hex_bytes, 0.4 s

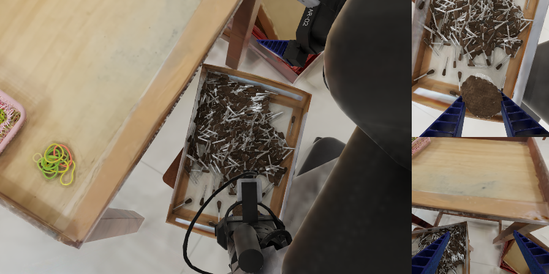R 113 813 341, -74 60 31, 38 -1 93, 103. L 79 1012 7, -1 92 39, 100 0 3, 49. Camera 901, 0 99 16, 100 0 0

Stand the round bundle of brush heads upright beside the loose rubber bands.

8008008008008008000008427FD76D800800800EDF
